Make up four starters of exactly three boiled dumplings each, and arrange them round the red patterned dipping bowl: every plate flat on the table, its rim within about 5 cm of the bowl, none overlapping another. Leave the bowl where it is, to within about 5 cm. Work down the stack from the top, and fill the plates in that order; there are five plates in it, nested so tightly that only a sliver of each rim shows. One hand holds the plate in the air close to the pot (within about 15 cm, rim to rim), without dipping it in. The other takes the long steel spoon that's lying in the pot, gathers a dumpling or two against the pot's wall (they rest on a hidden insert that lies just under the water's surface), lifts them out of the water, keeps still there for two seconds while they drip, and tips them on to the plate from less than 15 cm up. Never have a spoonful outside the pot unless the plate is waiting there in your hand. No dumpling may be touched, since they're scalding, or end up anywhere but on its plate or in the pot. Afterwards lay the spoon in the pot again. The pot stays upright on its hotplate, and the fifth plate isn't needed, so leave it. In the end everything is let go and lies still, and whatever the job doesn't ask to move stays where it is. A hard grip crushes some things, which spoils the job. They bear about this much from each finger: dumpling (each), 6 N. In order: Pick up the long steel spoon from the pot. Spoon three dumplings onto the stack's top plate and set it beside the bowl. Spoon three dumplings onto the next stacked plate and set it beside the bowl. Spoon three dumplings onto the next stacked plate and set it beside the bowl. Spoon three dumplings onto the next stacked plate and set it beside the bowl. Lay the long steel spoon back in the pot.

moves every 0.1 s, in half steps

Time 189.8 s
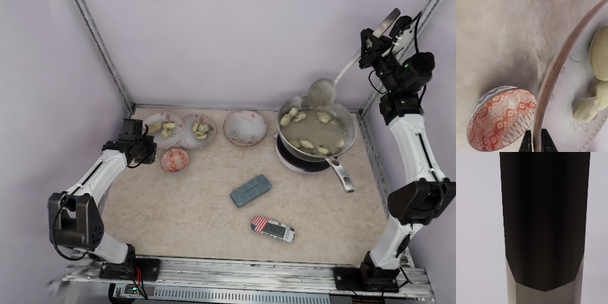C557 R601608422463470588591508541009 L428706389512581557509442581005

L412526536509456512496
L419534534507460512496
L427542531507462512496
L439552527503468512496
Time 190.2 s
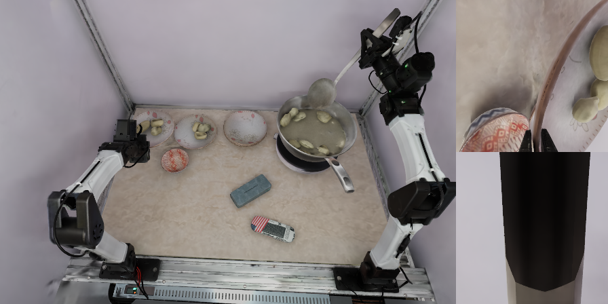C557 R601608422463470588591508541009 L420708392504580560498441580005

L449552522503474512496
L457546522505480512496
L461538520507482514496
L461534520507482514496
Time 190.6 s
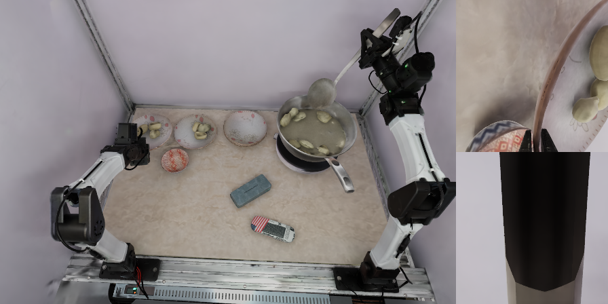C557 R601608422463470588591508541009 L418713392502581559494441581005

L463528522505484514496
L463528522505484514496
L463532518505484514496
L463532516505484514496
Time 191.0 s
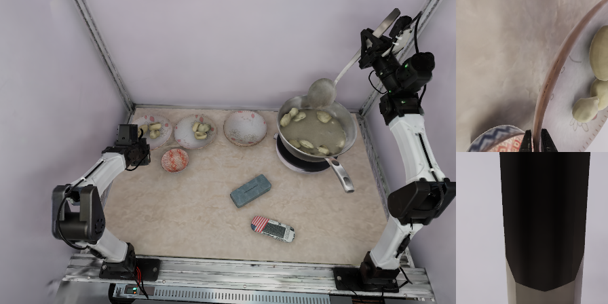C557 R601608422463470588591508541009 L418715393502580560494441580005

L465530514503484514496
L465526514503486514496
L465520516503486514496
L465518516505486514496
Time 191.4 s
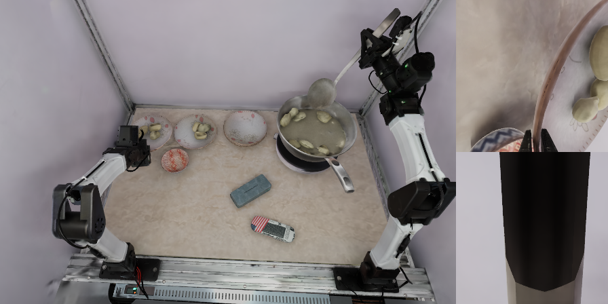C557 R601608422463470588591508541009 L418716393501580560493441580005

L465518514503486514496
L465518514503486514496
L466518512503486514496
L472510507503488512496
